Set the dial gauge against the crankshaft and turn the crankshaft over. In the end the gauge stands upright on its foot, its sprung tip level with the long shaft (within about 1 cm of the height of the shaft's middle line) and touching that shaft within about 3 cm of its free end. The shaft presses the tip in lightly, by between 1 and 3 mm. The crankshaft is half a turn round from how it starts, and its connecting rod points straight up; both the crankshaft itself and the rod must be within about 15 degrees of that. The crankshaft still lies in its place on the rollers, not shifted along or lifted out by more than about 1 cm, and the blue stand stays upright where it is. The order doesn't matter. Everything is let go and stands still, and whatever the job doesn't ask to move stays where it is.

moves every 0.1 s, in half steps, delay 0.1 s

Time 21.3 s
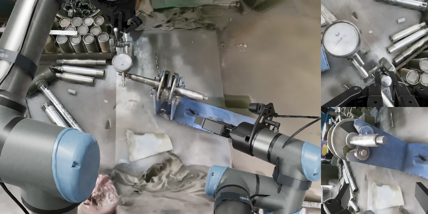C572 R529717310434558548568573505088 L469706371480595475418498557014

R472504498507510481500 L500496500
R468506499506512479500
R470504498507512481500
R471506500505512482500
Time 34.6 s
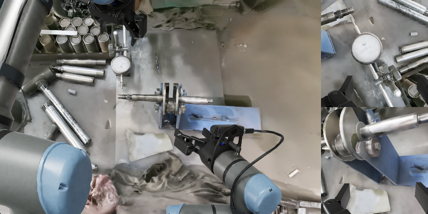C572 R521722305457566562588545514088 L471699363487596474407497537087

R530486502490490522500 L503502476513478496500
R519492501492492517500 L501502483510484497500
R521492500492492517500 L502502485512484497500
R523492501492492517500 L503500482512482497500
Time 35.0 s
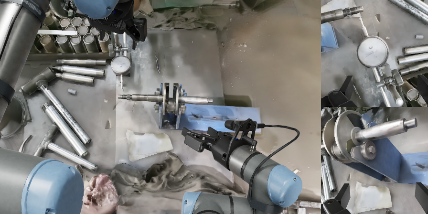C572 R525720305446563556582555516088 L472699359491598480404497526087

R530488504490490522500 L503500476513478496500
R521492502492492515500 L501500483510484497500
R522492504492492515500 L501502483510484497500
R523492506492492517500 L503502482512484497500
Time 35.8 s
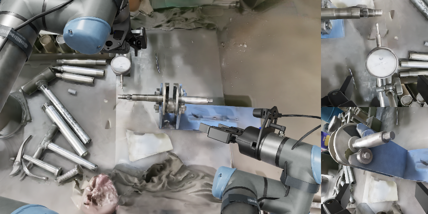C572 R533717306427554542565574518088 L473700352499600493400499505087

R529492512488488522500 L505502474513476496500
R519494507492492517500 L504500484510486497500
R519494509494492514500 L502500493504494499500
R520496511492492517500
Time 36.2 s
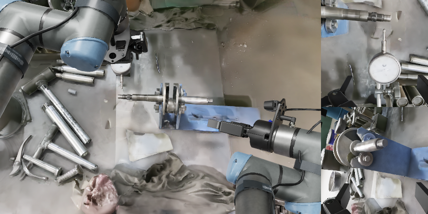C572 R537716308420548536556581517088 L474700349501600500400501494087

R528494517488488524500
R524494518488488524500
R525494520488488524500
R523494520490490522500
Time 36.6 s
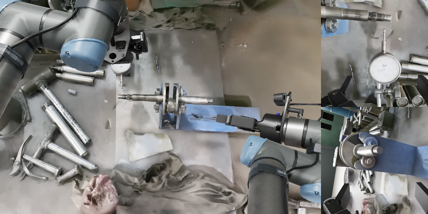C572 R541715311411537526542590514088 L474700349501600500400501494087

R521496521490490522500
R516496520490490522500
R514498519491490519500
R513498515492492517500
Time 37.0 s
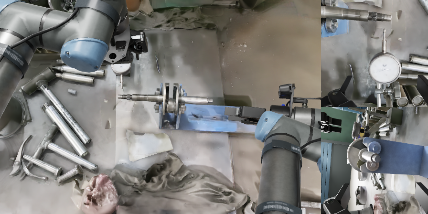C572 R545714315405526518528595510088 L474700349501600500400501494087

R510500514494494514500
R508500514494494514500
R506500515493494512500
R506500515493494512500
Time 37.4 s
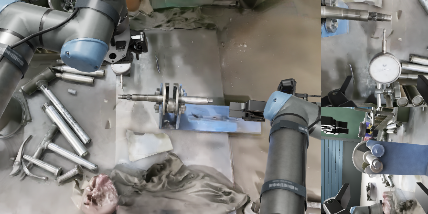C572 R546714318402518513519598507088 L474700349501600500400501494087

R506500513495494510500
R505502511497494509500
R504502505498496507500
R502502506498496507500
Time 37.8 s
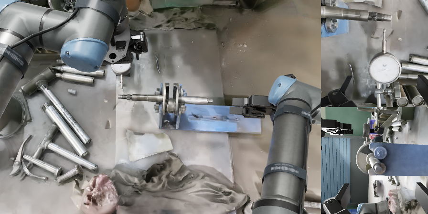C572 R547713320401512509513599505088 L474700349501600500400501494087

R500502506497498505500
R500500508495496506500
R500502506495498506500
R500500506497496505500
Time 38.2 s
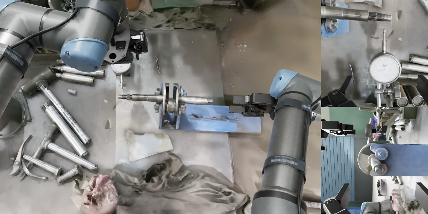C572 R547713321401509508510599504088 L474700349501600500400501494087

R500502506499498504500
R500500506499498504500
R499502504497498505500
R499502504
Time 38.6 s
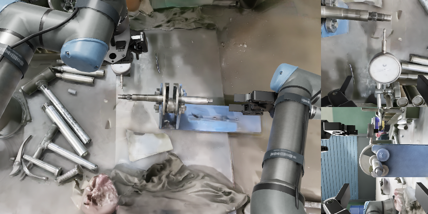C572 R548713322400506506506600503088 L474700349501600500400501494087

R499502504497496503500
R501502504497498505500
R499500504497496505500
R499502504
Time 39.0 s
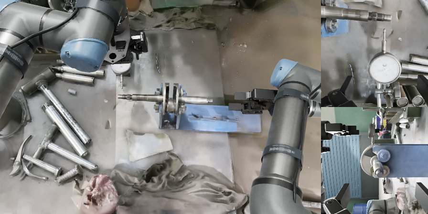C572 R548714323400503505503600501088 L474700349501600500400501494087

R500500506499498502500
R499502504497498505500
R501502504
hold
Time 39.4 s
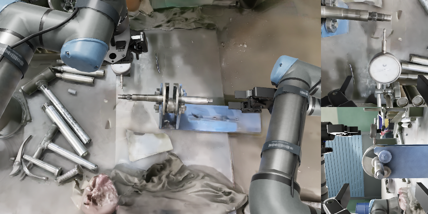C572 R548714324400501504501600500088 L474700349501600500400501494087

hold
hold
hold
R493500498500500500460 L499504498500500500460
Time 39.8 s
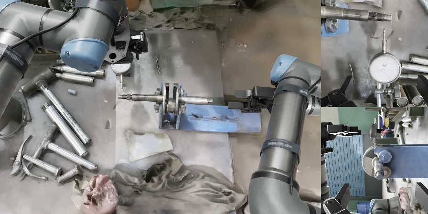C572 R548714324400501503501600500088 L474700349501600500400501494087

R486500496500502500460 L497508497500500500460
R482500495500502500460 L494510495500500500460
R482496495500504500466 L494508495500500500464
R477496499500502500483 L497510497500500500478
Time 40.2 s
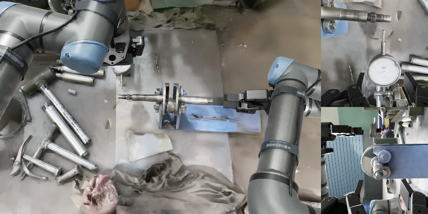C572 R545714323400501504501600500045 L473702348501600500400501494045

R471496500500502500490 L499510498500500500490
R468496503 L500510500
R469496501 L500510500
R473496502 L500510500
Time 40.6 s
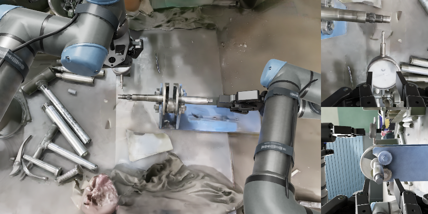C572 R540714323400501505501600499036 L473703348501600500400501494035

R475496501 L500510500
R478496502 L500510500
R479496500 L500510500
R482496501 L500510500
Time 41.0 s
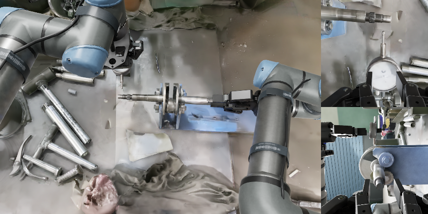C572 R536714324400501505501600499035 L473705348501600500400501494035

R484496501 L500508500
R486496502 L500506500
R487498500 L500504500
R487498500 L500506500
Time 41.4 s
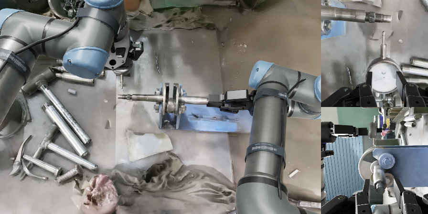C572 R534714324400501505501600499036 L473706348501600500400501494035

R487496500 L500506500
R488496501 L500506500
R490496501 L500504500
R490496501 L500504500
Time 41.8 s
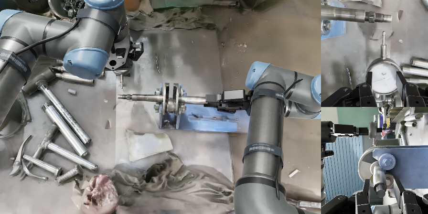C572 R532715324400501505501600499036 L473707348501600500400501494035

R492496500 L500504500
R492496500
R494496500 L500502500
R494496500 L500502500
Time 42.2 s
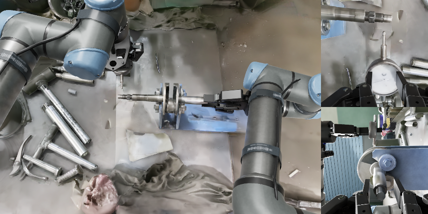C572 R530714324400501505501600499035 L473707348501600500400501494035

R494496502 L500504500
R494496502
R492496502
R494496500 L500502500
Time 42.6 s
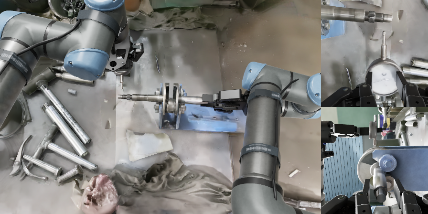C572 R529714324400501505501600499035 L473708348501600500400501494035

R494498500
R494496500 L500504500
R492496500
R492496500
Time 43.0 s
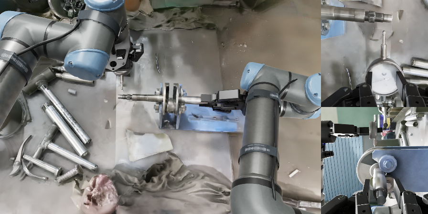C572 R528714324400501505501600499035 L473708348501600500400501494035

R496496501 L500502500
R498496501
hold
hold
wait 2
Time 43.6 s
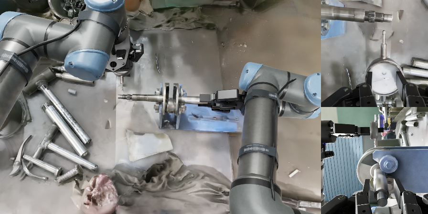C572 R528714324400501505501600499035 L473708348501600500400501494035

hold
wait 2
R500500500500500500465 L500502500
R500500500500500500465 L500504500
R500500500500500500467
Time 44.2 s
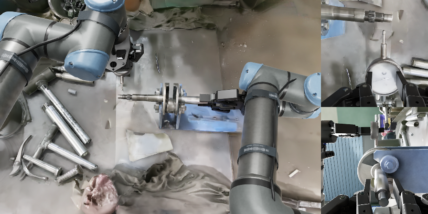C572 R528714324400501505501600500021 L473709348501600500400501494035

R500500500500500500480
R500500500500500500480
R500500500500500500480
R500500500467500501490 L499496502499508502500
R500500500436500502490 L499494502495514504500
R500500500397500505490 L495490506489524505500
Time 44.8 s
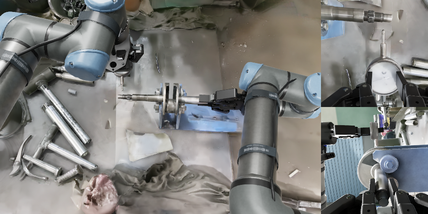C572 R528714324400501505500598482021 L473709348500600498400500498035

R500500500383502506490 L495490506487528506500
R500500500371502507490 L495490510485532506500
R500502500371502507490 L493490512487532506500
R500500500371502507490 L492490517485532505500
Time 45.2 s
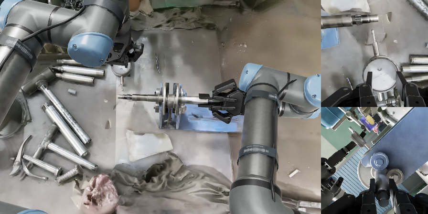C572 R528714324400501505496558419021 L472707350495599490401497517035

R501502502371502507490 L489490518485532506500
R500500500371502507490 L488492522485532506500
R501500502371502507490 L486492523487532506500
R500500500375502506490 L486492525487530504500
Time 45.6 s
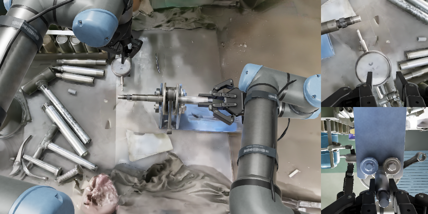C572 R528714324400501505495479402021 L470706353489598482407496537035

R501500502385500505490 L486492523487528506500
R500500500418500504490 L489494520491520505500
R501500502428500505490 L491496517493518504500
R500502500432502503490 L492496515492516502500
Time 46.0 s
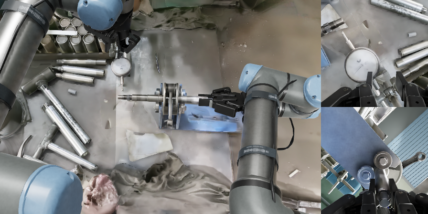C572 R528713324400501505496431428021 L468705357484596478413496549035

R500502500426502503490 L491496517492518502500
R500502500442502502490 L492496515494514502500
R501500502453500503490 L491498513495512504500
R501500502457500502490 L491498513495512504500
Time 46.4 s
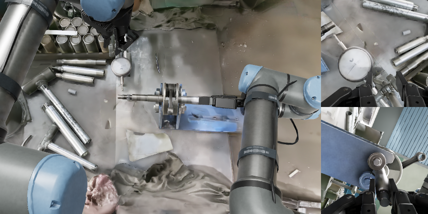C572 R528713324400501505497407464021 L466705359480595475419498558035

R500502500457500502490 L493498512495512504500
R500502500461502501490 L495496512496510501500
R501500502467502501490 L497496509496508501500
R501500502469500501490 L495498510496508501500
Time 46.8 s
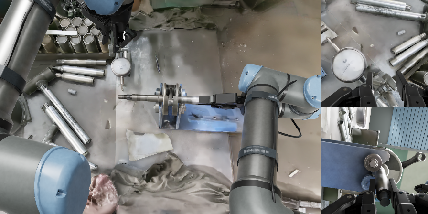C572 R528714324400501505498401486021 L465705361477594474422498563035

R501500502478500502490 L494498508496508501500
R500500500482500501490 L495498506498506501500
R500502500486500502490 L495496506499506502500
R500502500485500500490 L496498507
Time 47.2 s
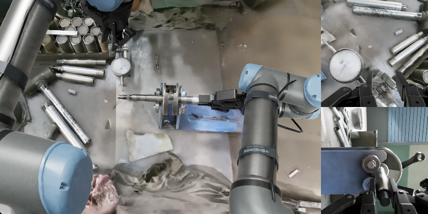C572 R528713324400501505499400502021 L464705363475593473425499566035

R501500502487500500490 L496498507499506502500
R501500502487500500490 L499498504498506501500
R501500502490500501490 L497498505496506501500
R501500502490500501490 L499498504
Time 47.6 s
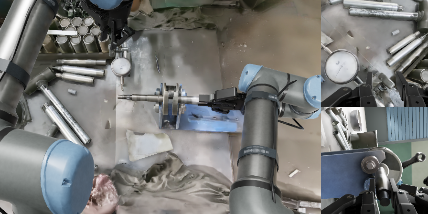C572 R528713324400501505499400510021 L463705364473592473428499569035

R500502500490500501490 L497498505498504501500
R500502500488502501490 L497498505
R501500502490502501490 L497498505498506501500
R501500502487500500490 L497498505
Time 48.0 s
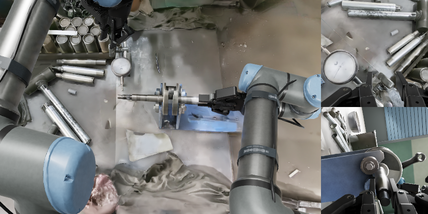C572 R528714324400501505500401516021 L463705364472592472429500570035

R501500502489500499490 L495496506498506501500
R501500502490500501490 L498496507498504501500
R500502500492502500490 L497498505
R501500502
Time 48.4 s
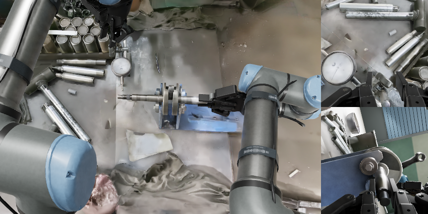C572 R528713324400501505500403523021 L463705365471591472431501572035

R501502502
R501500502
hold
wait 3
R500502500500500500515 L508506506
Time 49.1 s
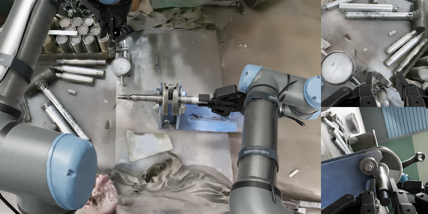C572 R528713324400502505500403524021 L463705365471591472431501572035

R502500499500500500515 L514514513
R500500500500500500515 L514514511
R512500499500500500506 L511514507
R522502498 L509510503
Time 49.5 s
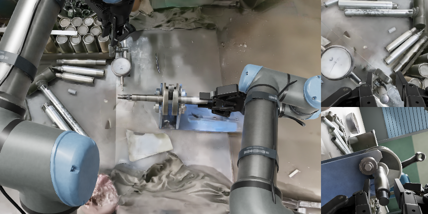C572 R528713324400502505500403524035 L464706367471592472431501572035

R529502498 L510512505
R527502498 L510512505
R522502498 L508512506
R522502498 L507510504
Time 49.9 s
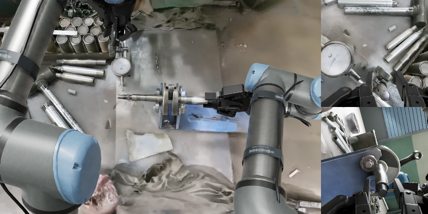C572 R533713324400502505500403523035 L465708368471592472431501572035

R516502497 L507508502
R516500499 L507508502
R514500498 L507508502
R514502498 L505508503
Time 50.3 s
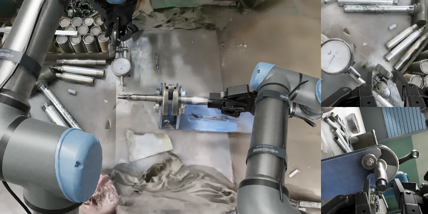C572 R535713324400502505500403523035 L466709369471592472431501572035

R513502496 L505508503
R512502499 L505508503
R512502499 L507508502
R510502499 L507506502
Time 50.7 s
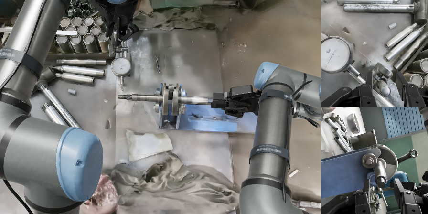C572 R537713324400502505500403523035 L466709369471592472431501572035

R510502497 L507506502
R508500498 L505506503
R508502498 L504506501
R506502498 L504506501
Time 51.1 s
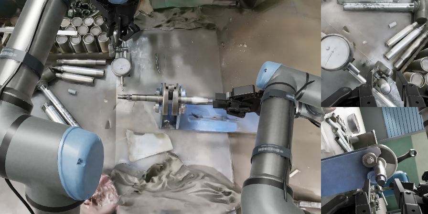C572 R539713323400502505500403524035 L467710370471592472431501572035

R506502498 L504506499
R506502498 L504506501
R508502500 L504506501
R508502498 L504506501
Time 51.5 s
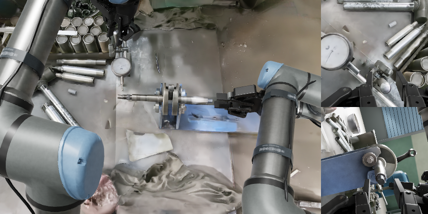C572 R540713323400502505500403524035 L467710370471592472431500572035

R506500498 L504504499
R506500498 L504506501
R506500498 L504504501
R508502498 L502504501
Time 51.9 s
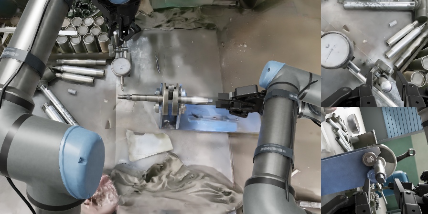C572 R541713323400502505500403523035 L467711370471592472431501572035

R506502498
R504502499
hold
hold
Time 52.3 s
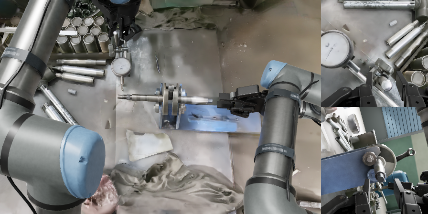C572 R542713323400502505500403524035 L468711370471591472431501572035

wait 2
L500500500500502500464
L500500500500502500464
L500500500500502500466
L500500500501500502481
